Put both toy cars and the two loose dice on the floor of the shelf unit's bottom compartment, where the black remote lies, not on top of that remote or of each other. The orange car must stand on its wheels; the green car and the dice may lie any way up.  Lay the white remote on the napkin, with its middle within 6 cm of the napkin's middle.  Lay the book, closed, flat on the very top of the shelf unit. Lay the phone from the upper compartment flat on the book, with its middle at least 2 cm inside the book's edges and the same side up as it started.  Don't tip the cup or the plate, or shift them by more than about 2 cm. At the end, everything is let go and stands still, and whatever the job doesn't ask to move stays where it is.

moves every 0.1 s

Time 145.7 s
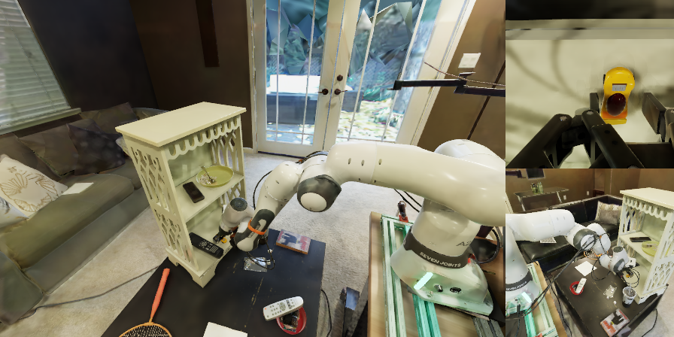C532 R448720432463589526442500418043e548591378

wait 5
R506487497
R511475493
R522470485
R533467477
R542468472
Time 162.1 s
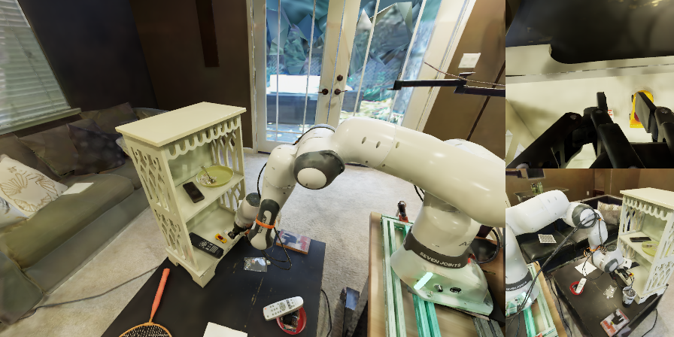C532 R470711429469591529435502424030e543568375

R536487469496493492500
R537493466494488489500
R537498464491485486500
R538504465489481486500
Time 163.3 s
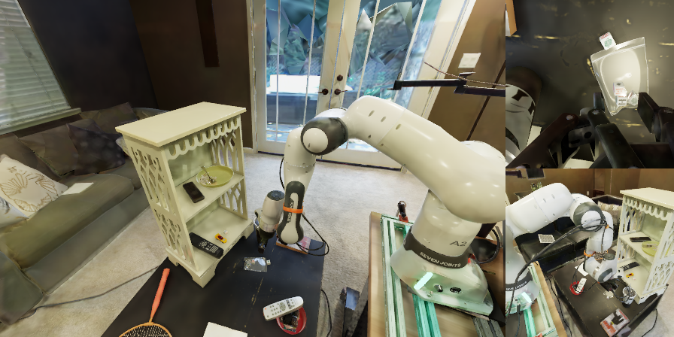C532 R504719413481598503472498404035e555559394

R517507491500484512500
R512506492502485511500
R508505493503486511500
R506504496503487510500
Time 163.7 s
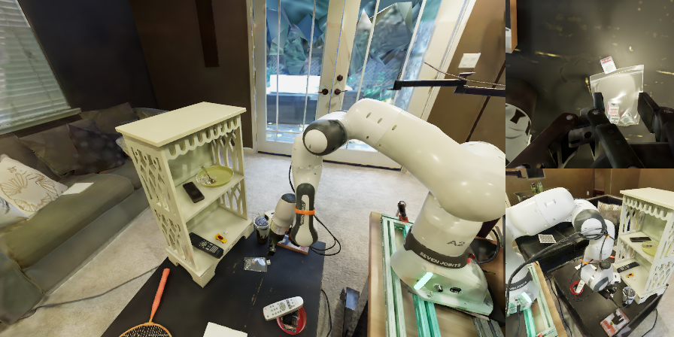C532 R512722411475597501484497401035e559562399

R503502498503489509500
R501501500503491508504
R499500501503492507500
R498499501503492506500
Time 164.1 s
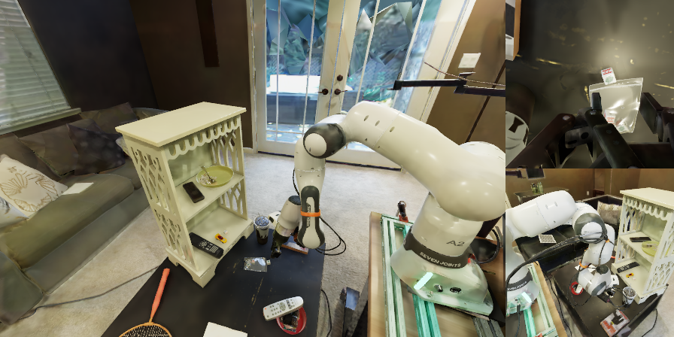C532 R516724411472596501490498401039e560565401

R498499500502492506500e510507510
R498499501502492506500e511507511
R498499501502493507500
R494497500502495507500
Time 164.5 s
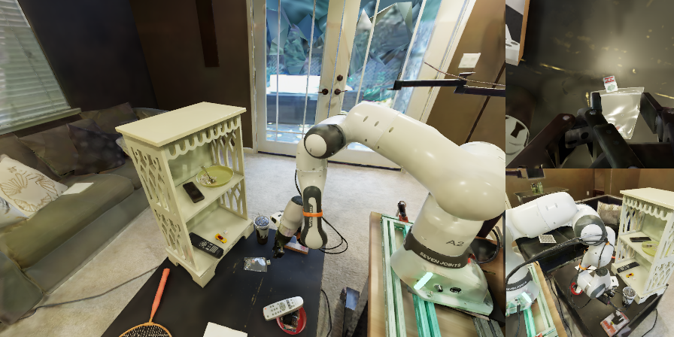C532 R519725412471596501495499400039e562566402

R491497498501496506500
R489496498501496506500
R488495498501496505500
R487495499501497506500
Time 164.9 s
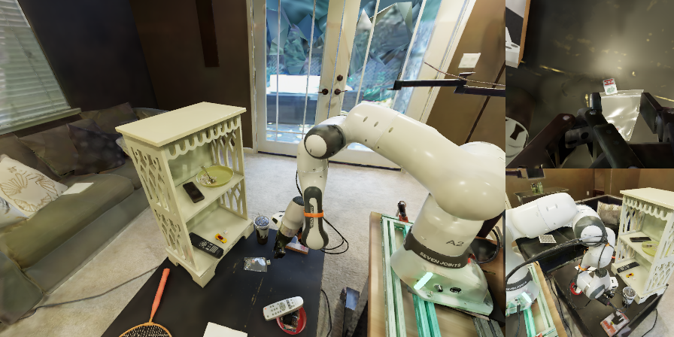C532 R519725411471596500496499400039e562567402

R487495499501497506500
R490496499501498505500
R494498500501498503500
R497500501
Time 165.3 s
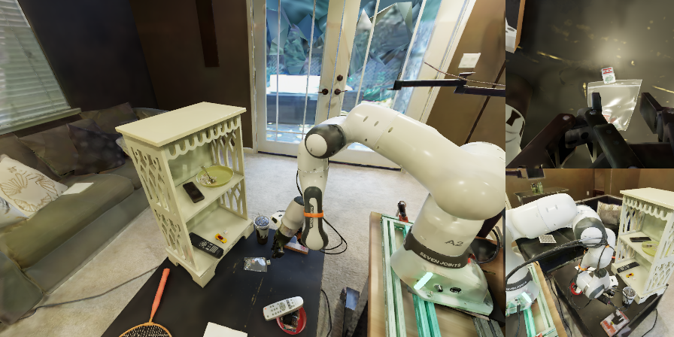C532 R516724411466594500498500400039e563567403

hold
hold
hold
hold
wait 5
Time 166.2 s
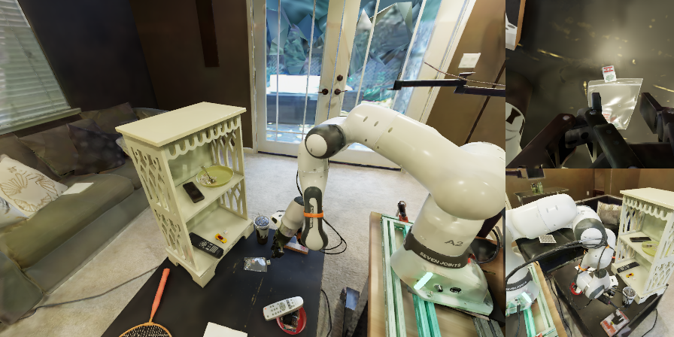C532 R516724411466594500499500400039e563567404

hold
R496513500500499499500
R492526500500497499500
R489540500500497499500
R488550500499497499500
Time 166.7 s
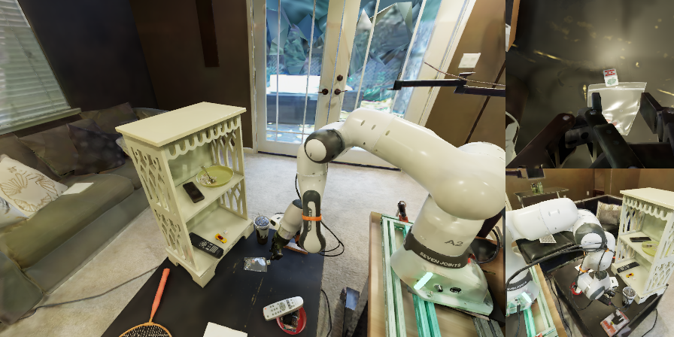C532 R514728411465594500500500400039e563571403

R491540501
R493536502
R494532504
R496523504
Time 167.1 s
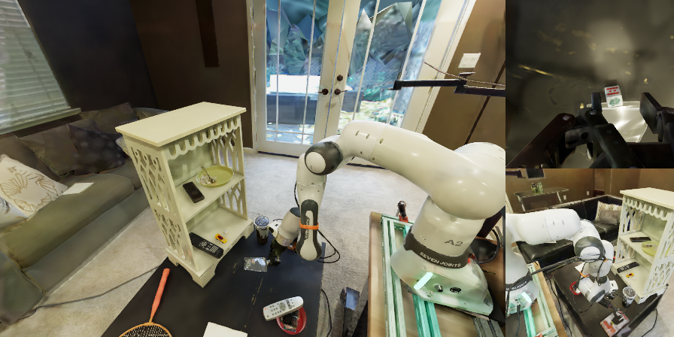C532 R512740411465594500500500400039e564583403

R497515503
R498508502
R500504501
hold
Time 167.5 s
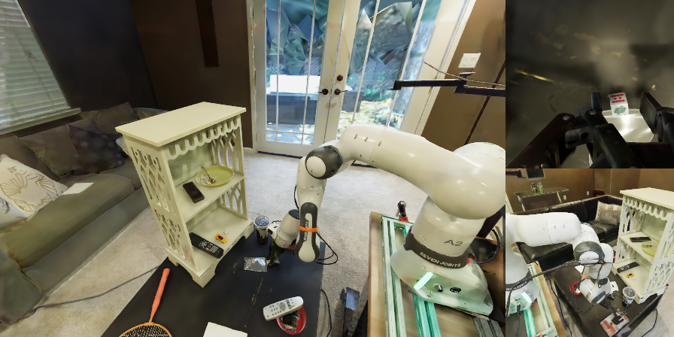C532 R511742411465594500501500400039e565586403

hold
R502500499500499499460
R501499498500500500460
R500499498500500500463
